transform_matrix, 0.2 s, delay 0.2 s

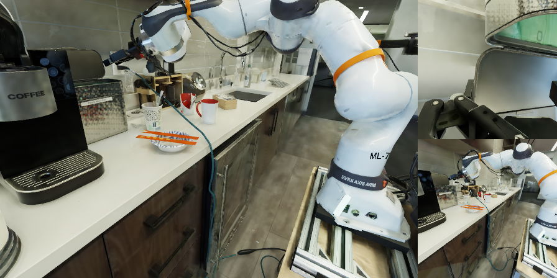R 895 126 276, 76 48 -44, -53 85 1, 88. Camera 86 637 351, 48 -77 -41, -84 -55 5
matrix: -0.378 -0.532 0.758 0.895 -0.224 0.847 0.482 0.126 -0.898 0.012 -0.439 0.276; gripper: 0.088

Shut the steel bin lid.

matrix: -0.346 -0.532 0.772 0.964 -0.214 0.847 0.487 0.128 -0.913 0.003 -0.407 0.269
